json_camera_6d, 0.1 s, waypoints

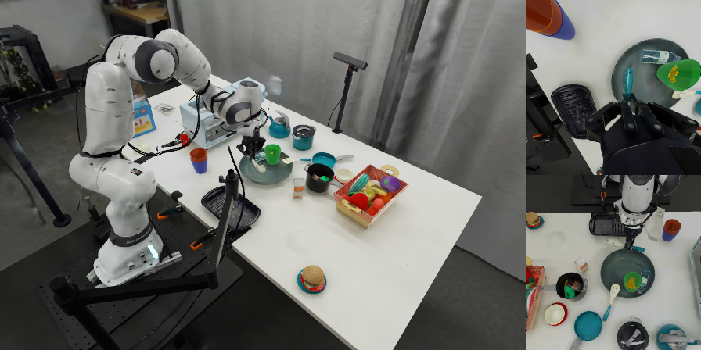R -48 -75 1375, 0 74 67, 86 -35 38, 14. Camera 977, 0 -75 -66
{"arm": {"position": [-0.048, -0.075, 1.375], "rotation": [-0.518, -0.575, 0.633, 0.855, -0.349, 0.383], "gripper": 0.014}}

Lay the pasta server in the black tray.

{"arm": {"position": [-0.082, -0.021, 1.300], "rotation": [-0.647, -0.498, 0.577, 0.763, -0.424, 0.489], "gripper": 0.000}}
